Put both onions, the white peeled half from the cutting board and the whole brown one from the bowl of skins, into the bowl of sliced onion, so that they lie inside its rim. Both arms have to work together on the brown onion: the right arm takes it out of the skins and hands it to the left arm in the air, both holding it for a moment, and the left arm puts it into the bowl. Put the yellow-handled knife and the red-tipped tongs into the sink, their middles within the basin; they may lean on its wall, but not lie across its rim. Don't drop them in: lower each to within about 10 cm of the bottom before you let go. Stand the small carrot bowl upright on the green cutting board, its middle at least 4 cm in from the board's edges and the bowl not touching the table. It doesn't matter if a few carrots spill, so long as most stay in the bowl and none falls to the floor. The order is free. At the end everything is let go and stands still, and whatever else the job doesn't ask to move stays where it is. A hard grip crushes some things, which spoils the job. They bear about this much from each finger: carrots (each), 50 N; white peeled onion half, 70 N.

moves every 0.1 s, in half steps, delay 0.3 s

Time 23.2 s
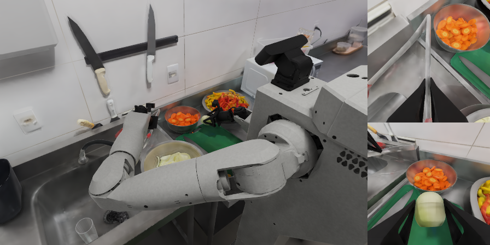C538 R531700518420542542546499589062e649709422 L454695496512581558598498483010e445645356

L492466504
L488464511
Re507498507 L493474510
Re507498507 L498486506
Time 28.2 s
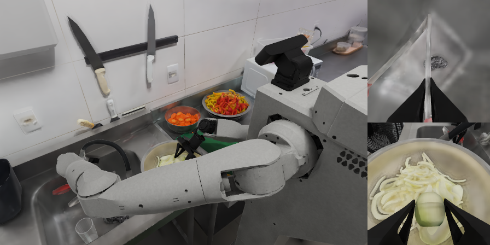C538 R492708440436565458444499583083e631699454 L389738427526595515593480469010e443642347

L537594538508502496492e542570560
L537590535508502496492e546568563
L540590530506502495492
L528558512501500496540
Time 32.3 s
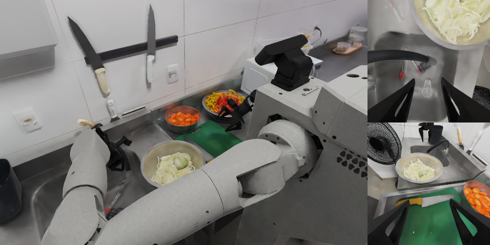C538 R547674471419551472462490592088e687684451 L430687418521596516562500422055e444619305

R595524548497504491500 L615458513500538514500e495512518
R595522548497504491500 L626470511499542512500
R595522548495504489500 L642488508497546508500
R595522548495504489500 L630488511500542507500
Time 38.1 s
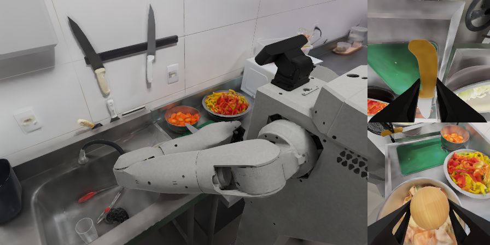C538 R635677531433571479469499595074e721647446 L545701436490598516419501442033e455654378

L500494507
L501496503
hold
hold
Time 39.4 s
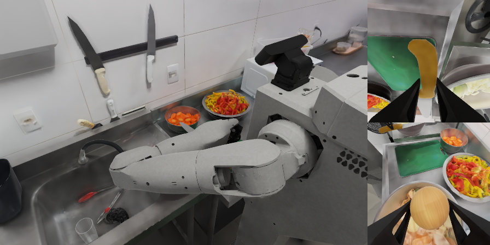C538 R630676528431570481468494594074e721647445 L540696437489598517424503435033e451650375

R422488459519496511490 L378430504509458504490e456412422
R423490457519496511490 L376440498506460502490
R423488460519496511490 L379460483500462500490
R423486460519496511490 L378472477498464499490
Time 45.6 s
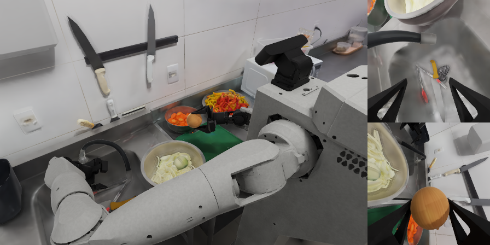C538 R509663465403519515486406531074e663693456 L412702415552577537516534407089e443627311

L601440518498502472500
L596450529490500472500
L598444545489498470500
L598448555486496474500
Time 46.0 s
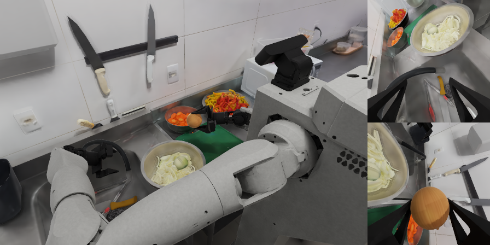C538 R509663465403519515486406531074e663693456 L429681420566563542522537410089e445623305

L601450557485496475500
L602452560486498481500
L602454560487498484500
L603454563488496489500
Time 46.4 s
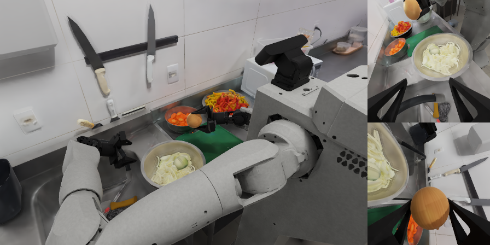C538 R509663465403519515486406531074e663693456 L449672428576553538532521408089e444624308

L603456563488496492500
L601458562489498498500e492526548
L603458563489498502500e492530558
L606466560488498504500
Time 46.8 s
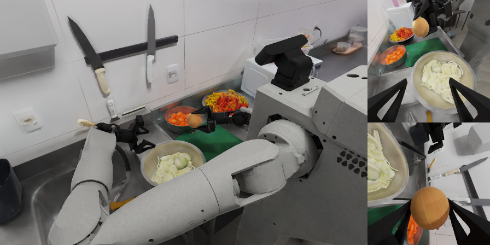C538 R509663465403519515486406531074e663693456 L465665439579550537537510408089e443626313

L611480554485500504500
L597470554489500505500
L584464550494500505500
L549474531
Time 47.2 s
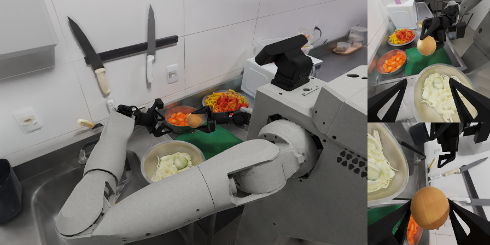C538 R509663465403519515486406531074e663693456 L487657452576555534541500409089e441630325

L519488511
hold
L496502499
hold
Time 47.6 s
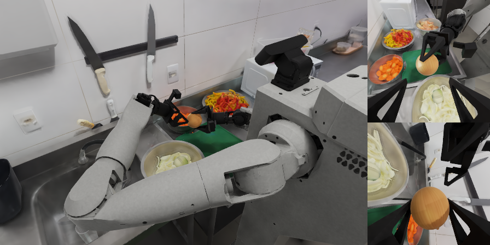C538 R509663465403519515486406531074e663693456 L498653459575558532540499409089e440632335

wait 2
L524516511
L545530519
L539524514
L545526509
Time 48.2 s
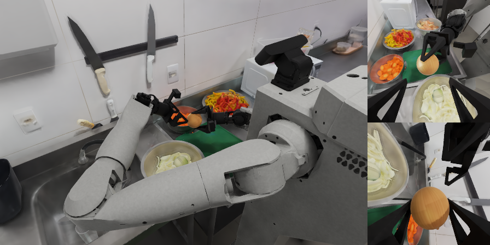C538 R509663465403519515486406531074e663693456 L498653460574558534542500409089e440633336

L535524512
L531522511
L528520509
L526518508
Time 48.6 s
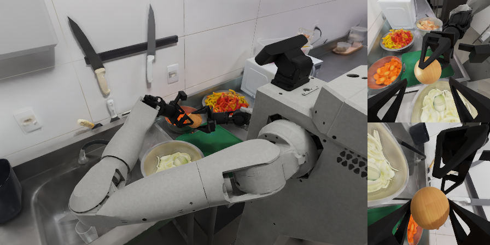C538 R509663465403519515486406531074e663693456 L505658463574558534541500409089e441635339

L523514506
L518510505
L512506503
L512508503
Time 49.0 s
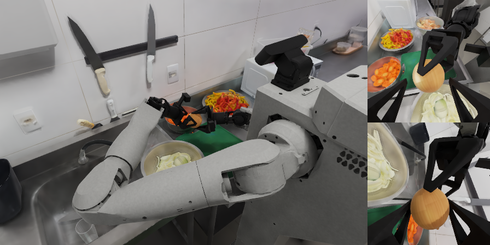C538 R509663465403519515486406531074e663693456 L509661465574558534541500409089e441637341

L514510505
L517512504
L515508503
L509504501498502499460
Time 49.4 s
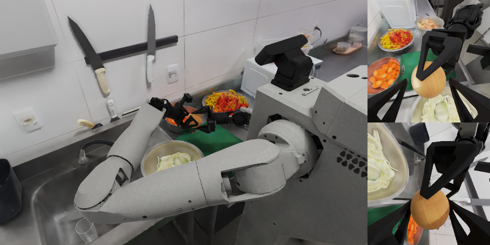C538 R509663465403519515486406531074e663693456 L510662465574558534541500409089e441638343

L504502501498502499460
L504502501500500500460
L502502501500500500460
L503502499500500500460
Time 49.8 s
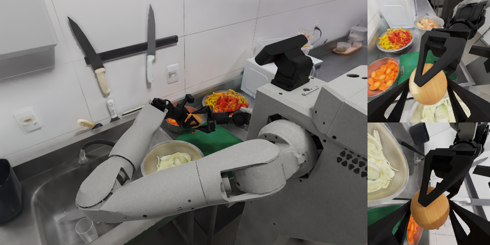C538 R509663465403519515486406531074e663693456 L512663466574558533541500409075e442639344

L503502499500500500460
hold
hold
hold
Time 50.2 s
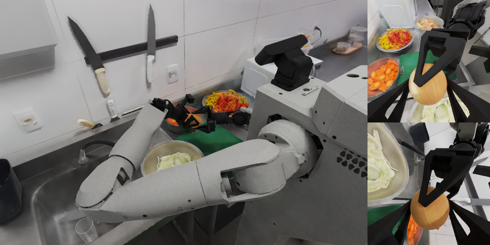C538 R509663465403520515486406531074e663693456 L512663466575558533541500409074e442639344

hold
R500500500500500500517
R500500500500500500517
R500500500500500500515
L499494502
L499494502
hold
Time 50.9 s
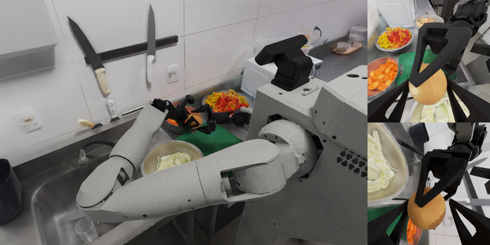C538 R509663465403519515486406530088e663693456 L512664466574559533541499409074e442639344

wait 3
R535492495498502496500 L472484488
R570484490497502493500 L445468474
R602478485497502491500 L418482454499498504490
R617486485496502485500 L398504440500494507490
R596512512489502470460 L409532428498494506490
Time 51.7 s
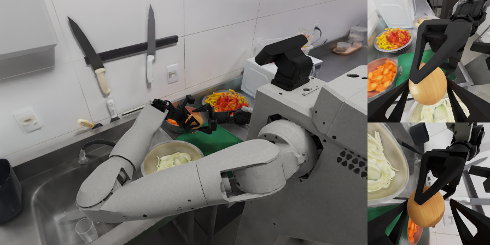C538 R513661464403520515486406531089e666692456 L512663464576557531539498408074e442639342

R571530541485502461460 L421552424497494508490
R522540581485504461467 L430568421495494507490
R488540589486504467487 L439570419495496507490
R479528566490504479500 L463542448
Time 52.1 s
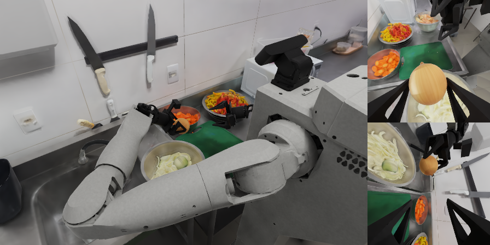C538 R532658464407533515474411537065e682683458 L495664453572560533542500409074e441632328

R476524564492504480500 L463542451497498505490
R483524539491502482500 L476520474
R475530558487504479500 L466540457499498504490
R481520550491504484500 L474532468
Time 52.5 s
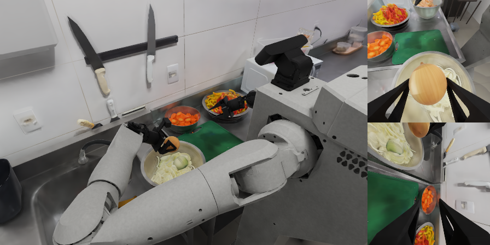C538 R532665480416553515458421544042e678678467 L485677439569564532544498410074e443629314

R477532562489506478500 L468544461498496503490
R477552576484506470500 L466554457498496503490
R475562590481508468500 L473566465
R479558592480510469500 L482572473498498503490
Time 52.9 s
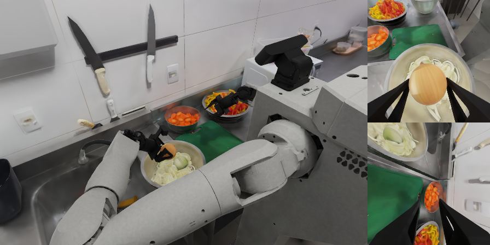C538 R529671490425565512449431551042e669678473 L480684432568566532544498410074e444627308

R484562584479510466500e435478543 L489566488
R486564578479510466500e434478540 L498550496e505528503
R488556571481510470500 L504536505e504528508
R488546564483510476500 L505536503
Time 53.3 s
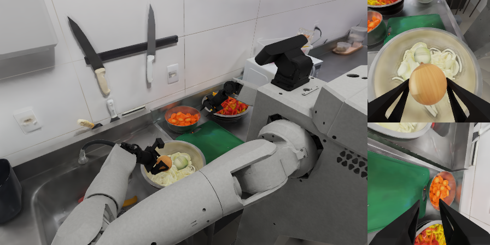C538 R526684506442581506438451562042e657676480 L475697426566568532546498411074e446628305

R491524535490506486500 L505532496498500499517
R495506511 L501510498500500500517
R499502494 L498502499500502500516
R502506494
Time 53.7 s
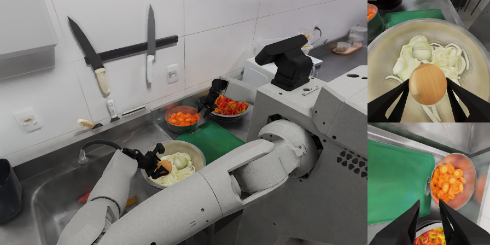C538 R524695519459591499435472571042e646672486 L476704427566568533546499411074e446631306

R502506494
R501504496
R501502496
R501502498
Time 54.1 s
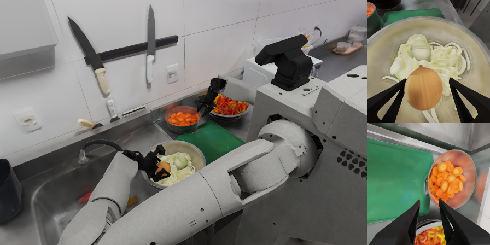C538 R524695521460592499435472571042e645672487 L476705427566567533546498411090e446632306

hold
L491472496
L486446493
L478426493
L472422491
L475418488
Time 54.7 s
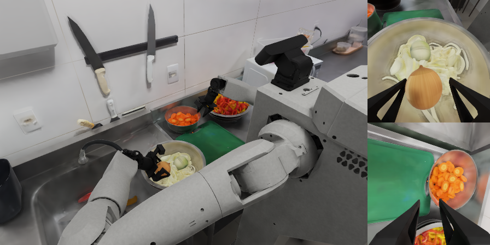C538 R524695520460592499435473571042e645672486 L476702426567567532545498411090e446631306

Re507490507 L475412488
Re507488507 L475414488
R502498504 L475422490
R503492509 L487458494
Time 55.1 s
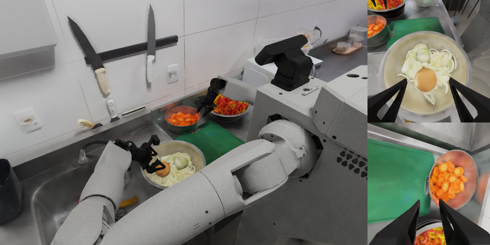C538 R523696519460592497435474571042e645672487 L471684424567567532544498410090e446624302

R503498507 L495488497
L501500498
L504504498
L504504498
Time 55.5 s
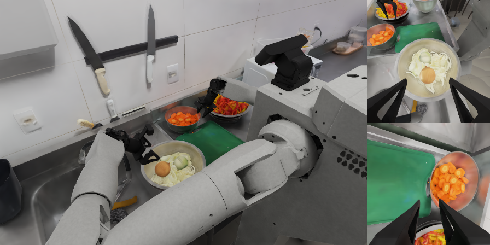C538 R523696519460592498435474571042e645671487 L467673423566568533545500411090e447620299

L504504498
L503502499
L501502498
hold
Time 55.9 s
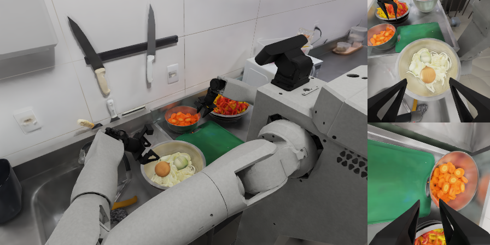C538 R523696519460592498435473571042e645671487 L467672423566568533545500411090e447619299

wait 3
R487526498
R474554499
R479546498
R476548489
R472554491
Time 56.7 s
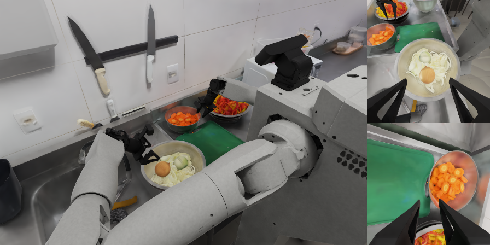C538 R522698520460592499436472571042e644671487 L467673423566568533545500411090e447619299

R470556494
R477554491
R482542490
R485532494
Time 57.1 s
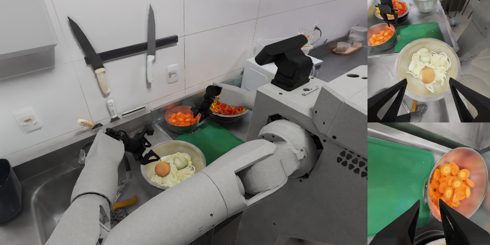C538 R518707520460592499436473571042e641674485 L467673423566568533545500411090e447619299

R491518496500498500460
R495508497500498500460
R498502496500500500473
R498502496500500500494
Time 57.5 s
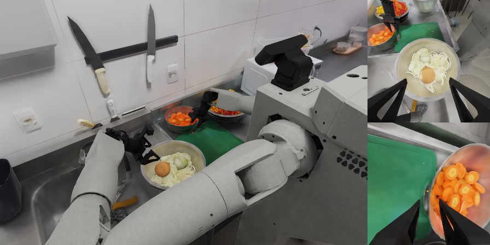C538 R515715520460592498435473571034e638677483 L467673423566568533545500411090e447619299

R502506497
R502506497
R502506497
R501498498502500504496
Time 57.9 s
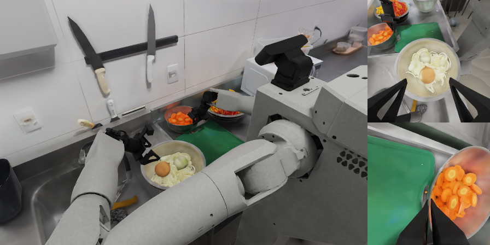C538 R514714520459591499435472570005e637677483 L467673423566568533545500411090e447619299

R501492503509500508496
R497484501512500511496
R501480503514500512496
R503462499513500513497
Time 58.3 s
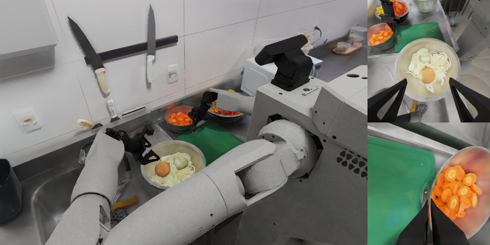C538 R513715520458591500436470570005e637678482 L467673423566568533545500411090e447619299

R503446502513500513497
R502430501514498515497
R495416504516498516497
R486424510514498515497
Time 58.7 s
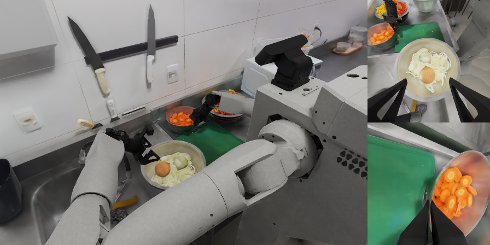C538 R515714517454589505437464569003e642679480 L467673423566568533545500411090e447619299

R480438523514500515496
R480452525513500513496
R478454521511498512496
R479454520511498512496
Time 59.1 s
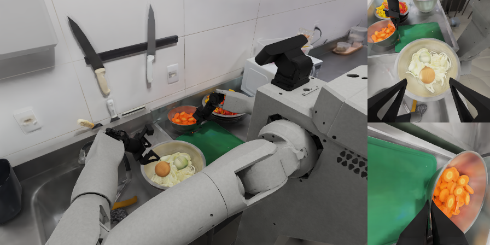C538 R518709515453588506438462568004e646678480 L467673423566568533545500411090e447619299

R479454520511498512496
R482460516510500510496
R488474511507500505496
R495490507
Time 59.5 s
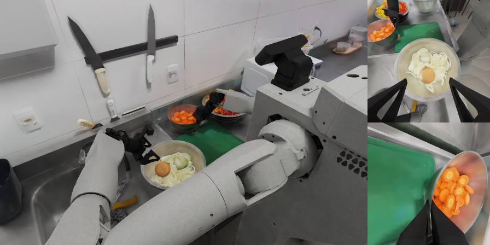C538 R518708516452587508438460568004e646678481 L467673423566568533545500411090e447619299

hold
hold
hold
R522502479
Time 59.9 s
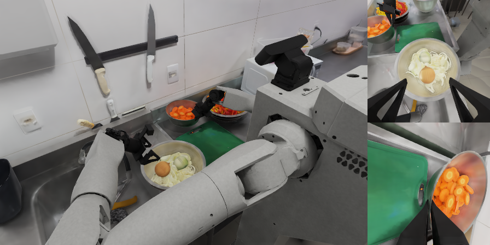C538 R516703518449585511439455566004e646677482 L467673423566568533545500411090e447619299

R543504459
R556506443
R563512446
R544508467
R541504465
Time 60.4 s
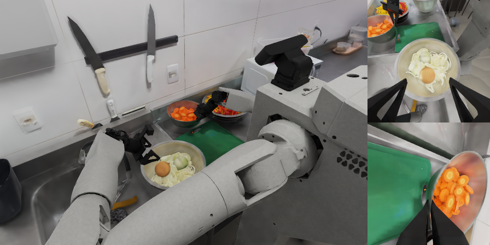C538 R519703512448585511439455566004e650678480 L467673423566568533545500411090e447619299

R546500461
R536500464
R544508460
R553510458
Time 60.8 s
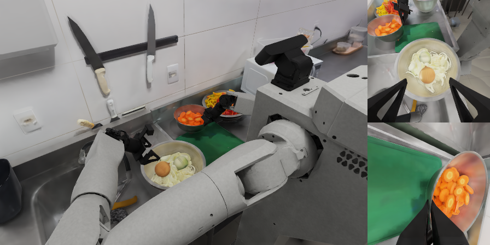C538 R529703503448585511440455566004e662677477 L467673423566568533545500411090e447619299

R539504464
R543508462
R551510460
R540506462
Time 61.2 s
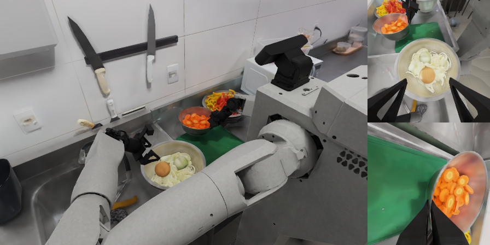C538 R537704496449585510439455566004e670676474 L467673423566568533545500411090e447619299

R541512460
R546514464e547494469
R541510460e546496468
R537516460
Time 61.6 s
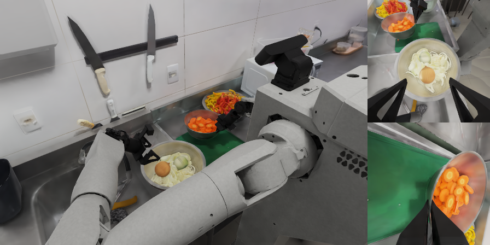C538 R546705489449586510439456566004e680674470 L467673423566568533545500411090e447619299

R529528471
R522532481497500498496
R512530493497500498496
R507528497496500495496
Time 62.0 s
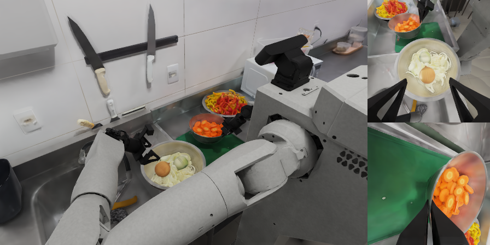C538 R551707482449585510439456566004e686673466 L467673423566568533545500411090e447619299

R503522499496500495496
R501516498496500495496
R497508498495500497496
R499510497493500495496
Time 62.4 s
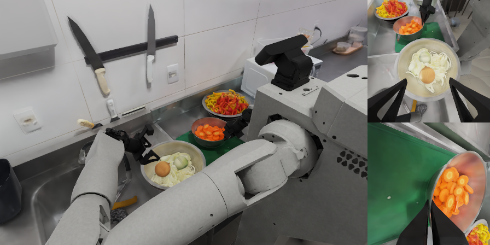C538 R554712481451587508439459567004e688673464 L467673423566568533545500411090e447619299

R501512496495500494496e489514495
R503516492493500493496e488514492
R504516491493500495538
R505516489495500497538
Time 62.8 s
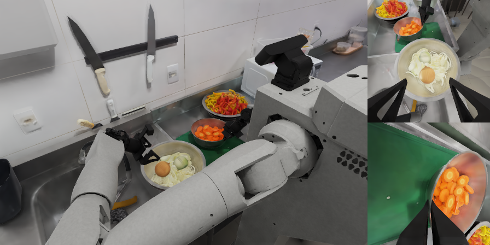C538 R554712482453588507438461568004e687674465 L467673423566568533545500411090e447619299

R509518487495500494529
R514526480491498492509
R515526479491498492500
R516528480491500492500
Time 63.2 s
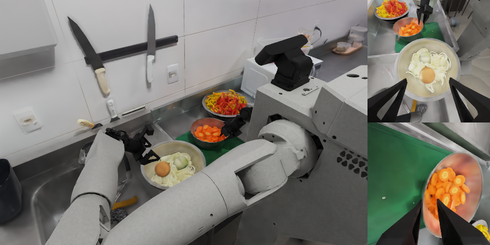C538 R552711484451587509439459567036e686675464 L467673423566568533545500411090e447619299

R512520486493500493500
R520490489495500497500
R526460494
R537442496496498502500
